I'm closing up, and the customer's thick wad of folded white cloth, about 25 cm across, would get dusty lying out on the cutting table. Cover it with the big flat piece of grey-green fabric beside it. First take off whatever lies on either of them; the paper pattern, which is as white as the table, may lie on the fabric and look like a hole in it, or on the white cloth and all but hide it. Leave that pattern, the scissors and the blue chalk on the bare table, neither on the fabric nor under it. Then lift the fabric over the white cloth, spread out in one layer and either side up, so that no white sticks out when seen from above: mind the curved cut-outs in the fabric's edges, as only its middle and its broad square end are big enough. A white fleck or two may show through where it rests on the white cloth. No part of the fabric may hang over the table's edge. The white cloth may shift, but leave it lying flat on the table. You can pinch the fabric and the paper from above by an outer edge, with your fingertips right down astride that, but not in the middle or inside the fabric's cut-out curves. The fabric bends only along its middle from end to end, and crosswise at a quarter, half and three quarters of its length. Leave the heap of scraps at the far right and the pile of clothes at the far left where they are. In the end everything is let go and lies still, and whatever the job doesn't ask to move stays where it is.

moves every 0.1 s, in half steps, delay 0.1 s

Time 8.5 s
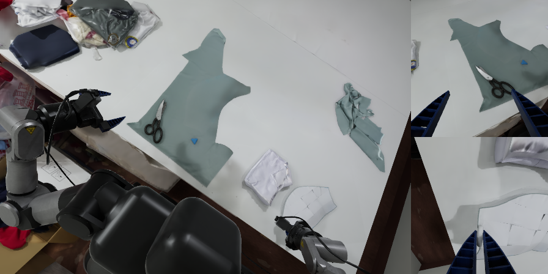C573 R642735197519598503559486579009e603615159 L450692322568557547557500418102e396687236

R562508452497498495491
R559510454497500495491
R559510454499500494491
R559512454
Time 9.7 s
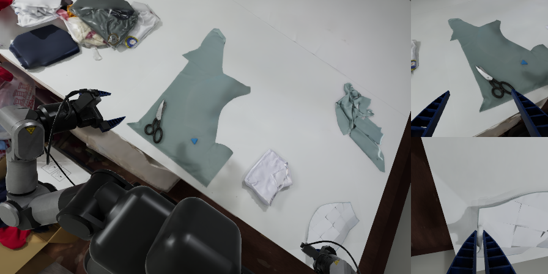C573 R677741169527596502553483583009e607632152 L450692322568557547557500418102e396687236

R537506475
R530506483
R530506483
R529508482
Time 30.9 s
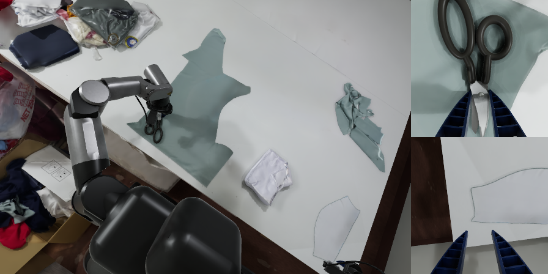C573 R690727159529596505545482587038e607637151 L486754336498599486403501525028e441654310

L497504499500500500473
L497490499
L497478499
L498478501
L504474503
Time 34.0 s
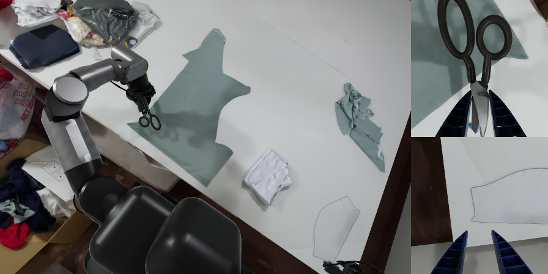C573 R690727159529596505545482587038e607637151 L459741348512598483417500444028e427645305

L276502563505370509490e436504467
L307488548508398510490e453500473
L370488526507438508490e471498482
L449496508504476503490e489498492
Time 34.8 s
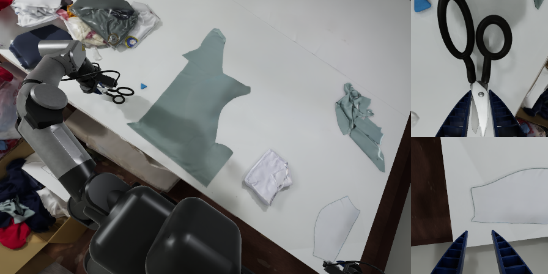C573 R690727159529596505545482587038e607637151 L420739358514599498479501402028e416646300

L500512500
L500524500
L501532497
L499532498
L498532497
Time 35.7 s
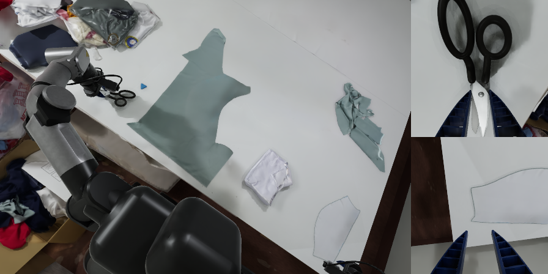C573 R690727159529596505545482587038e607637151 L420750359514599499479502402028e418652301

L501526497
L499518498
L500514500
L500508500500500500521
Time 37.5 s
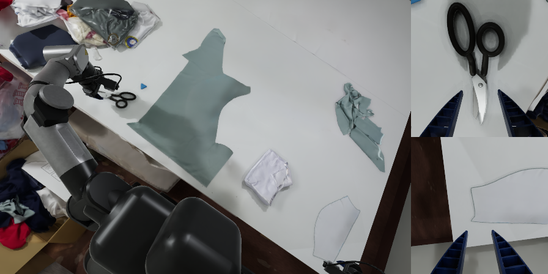C573 R691727159529596505545482587038e607637151 L420744359514599498479501402072e417649301

L498470501
L500470500
L500468500
L500474500
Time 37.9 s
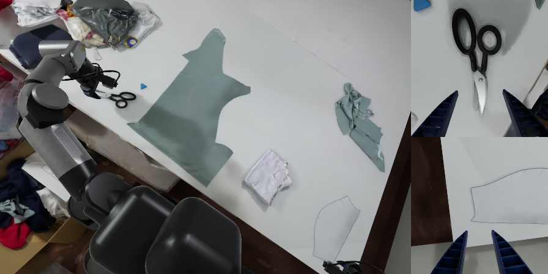C573 R690727159529596505545482587038e607637151 L420738358514599498479501402074e416645300

L501474502500500500528
L503472501500500500528
L501468502500500500517
L500470500
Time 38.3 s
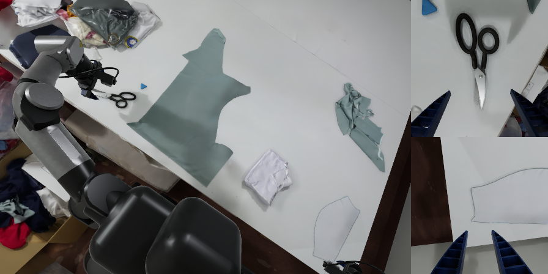C573 R690727159529596505545482587038e607637151 L420733358514599498479501402101e415643299

L501470502
L501468502
L501474502
L501486502
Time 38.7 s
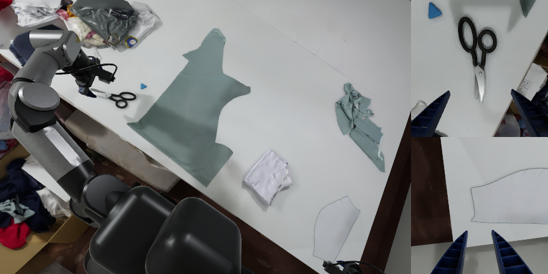C573 R691727159529596505545482587038e607637151 L419727359514599498479501402101e414641298

L502496499
hold
hold
hold
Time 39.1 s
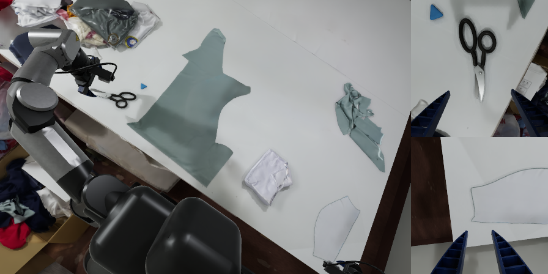C573 R690727159529596505545482587038e607637151 L420727358514599498479500402101e414640298

hold
R496504509502500503500e501504502
R483510535507502508500e501506502
R464520571513504511500e501504502
R442528605519504517500e502504503
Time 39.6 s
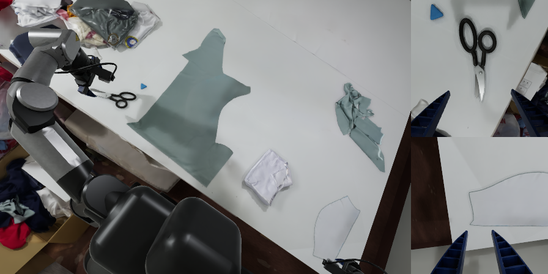C573 R687728166525596509548480585038e608637152 L420727358514599498479501402101e414640298

R422530628521502525500e505508509
R404524649521502530500e507510512
R389512662522500531500e507510512
R372500665520498532500e508508514
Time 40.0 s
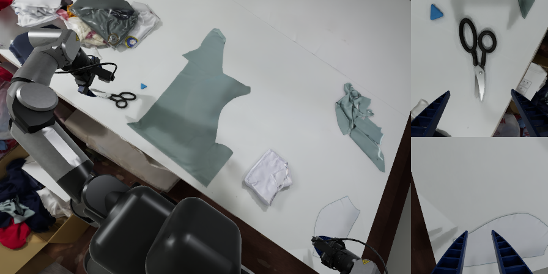C573 R669733193506597522555479581038e609639153 L420727358514599498479501402101e414640298

R360490656514498533500e509508516
R351480644510494534500e509508520
R350470629508492530500e509506520
R355464606503492526500e509504520
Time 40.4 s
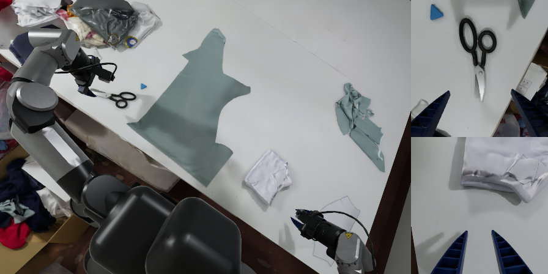C573 R640729222483594529559486579038e610640157 L420727358514599498479501402101e414640298

R362462581498490522500e507502521
R375462563496488518500e507502521
R393466546496490514500e506502519
R415472531496492509500e506500515
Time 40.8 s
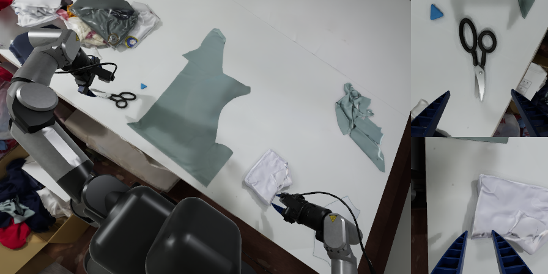C573 R615722235469592525557496582038e611640160 L420727358514599498479501402101e414640298

R436480517496492505500e504500511
R462488510497494502500e502500508
R482496505e502502503
R495500503
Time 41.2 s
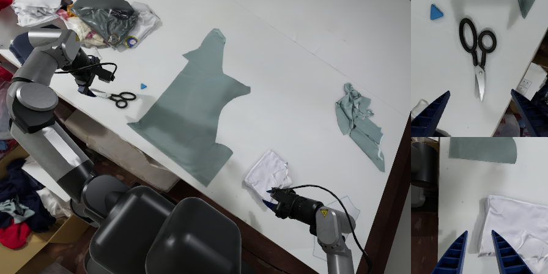C573 R606719237467592522554499584038e612640162 L420727358514599498479501402101e414640298

hold
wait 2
R496502505501502502500e501502502
R488508516502504503500e504512507
R476518531501506506500e508524518
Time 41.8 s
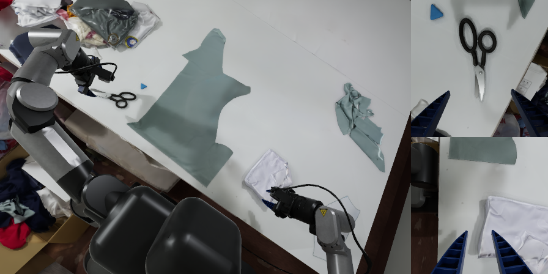C573 R606720238466591523555500583038e613642164 L420727358514599498479501402101e414640298

R463526548500506509500e511536533
R452530566500508509500e512546546
R436532579500510512500e510552559
R418532591501508513500e509554573
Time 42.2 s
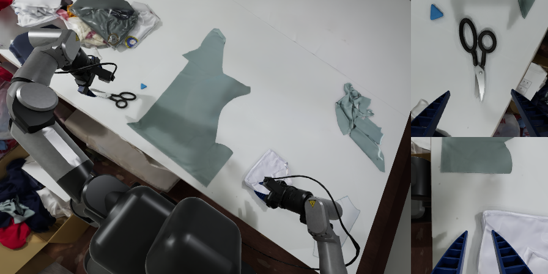C573 R596726250462589525561504579038e614649172 L420727358514599498479501402101e414640298

R402530600500506512500e503554588
R384528604497504511500e495550601
R366524604496502509500e485544613
R354518599497500506500e473536620
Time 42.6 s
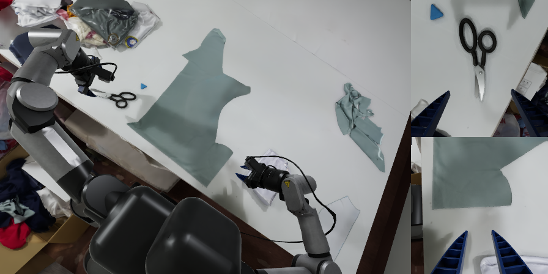C573 R574732271457587525565511575038e613659191 L420727358514599498479501402101e414640298

R341512593e462526624
R334510581497496499500e449516627
R329508563496492497500e436506627
R330504549499490494500e426496619
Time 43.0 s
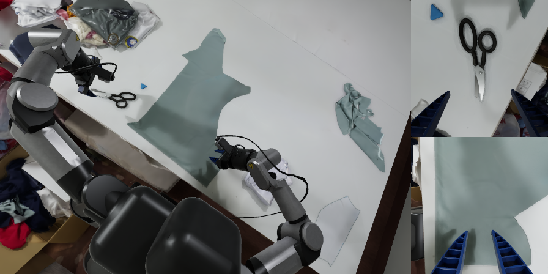C573 R542734287456587522565513575038e603663215 L420727358514599498479501402101e414640298

R336506534501492490500e419488609
R344508520503490489500e414482596
R359510505503490489500e413478583
R377512497505490488500e416478567
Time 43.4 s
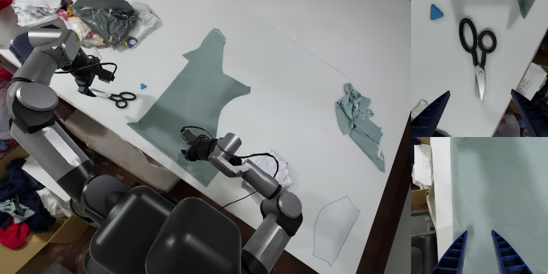C573 R511736292461590521562508578038e588661235 L420727358514599498479501402101e414640298

R396514489506490490500e422480553
R414514486506492490500e431482541
R435514486504494491500e441484530
R450512489503494494500e454488521
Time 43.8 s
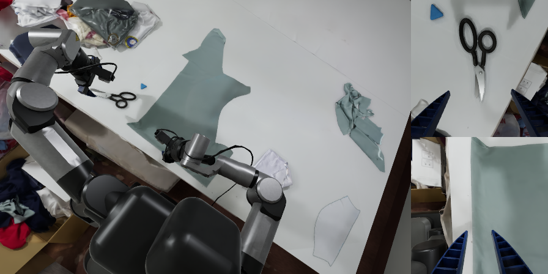C573 R493739290466591523559502581038e574658244 L420727358514599498479501402101e414640298

R474508494503496496500e475492512
R490502499e490496503
hold
hold
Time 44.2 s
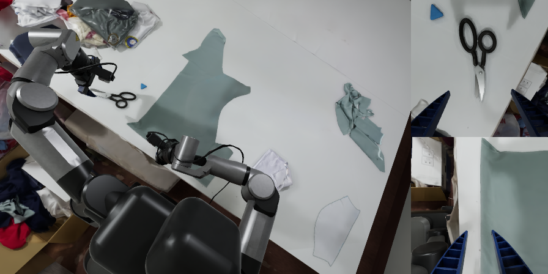C573 R489740289467592523558500582038e569658246 L420727358514599498479501402101e414640298

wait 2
R501530502
R501560502
R503568496
R502552495
R501542497
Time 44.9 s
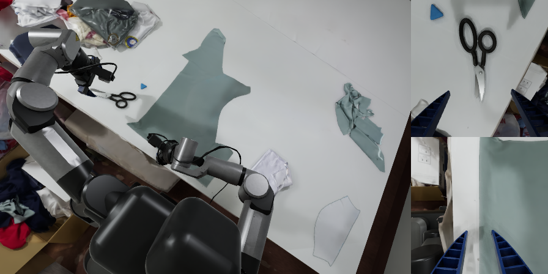C573 R490750290467591524558499582038e568662246 L420727358514599498479501402101e414640298

R501528497
R499518498
R501510497500500500461
R502510495499500498461
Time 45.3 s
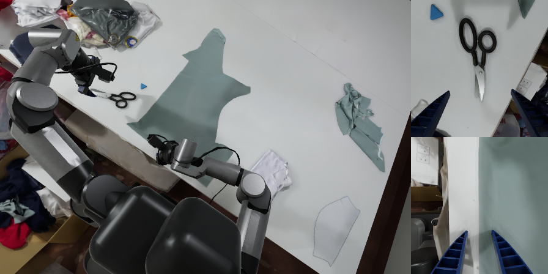C573 R489753291467591525557499582025e567664245 L420727358514599498479501402101e414640298

R503510489497500499475
R504510491497500499491
R504508491497500499491
R504508491497500499491
R504494491
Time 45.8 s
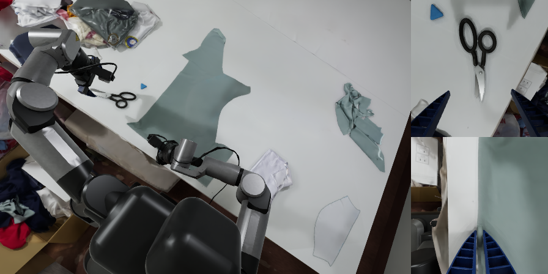C573 R489753291467591525557499582010e567664246 L420727358514599498479501402101e414640298

R504480491
R496452489
R490430485
R485420481
